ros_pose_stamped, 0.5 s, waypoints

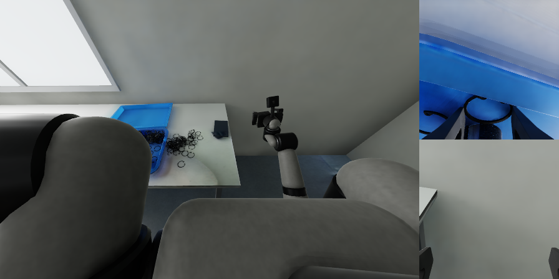R 592 -210 149, 99 -1 -11, 1 -99 16, 89. L 360 370 16, 21 10 -97, -47 88 -1, 35. Base. Camera 64 59 478, 71 1 -71, 0 -100 -1
right_pose: {position: {x: 0.5921, y: -0.2103, z: 0.1492}, orientation: {x: 0.744, y: 0.056, z: 0.663, w: 0.055}}
right_gripper: {position: 0.0889}
left_pose: {position: {x: 0.3596, y: 0.3705, z: 0.0156}, orientation: {x: -0.241, y: 0.964, z: 0.026, w: 0.114}}
left_gripper: {position: 0.0350}
base: {forward: 0.0000, left: 0.0000, turn_left: 0.000}

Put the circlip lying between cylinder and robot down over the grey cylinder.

right_pose: {position: {x: 0.5921, y: -0.2103, z: 0.1492}, orientation: {x: 0.745, y: 0.057, z: 0.662, w: 0.055}}
left_pose: {position: {x: 0.3523, y: 0.3672, z: 0.0368}, orientation: {x: -0.270, y: 0.957, z: 0.029, w: 0.104}}
left_gripper: {position: 0.0324}
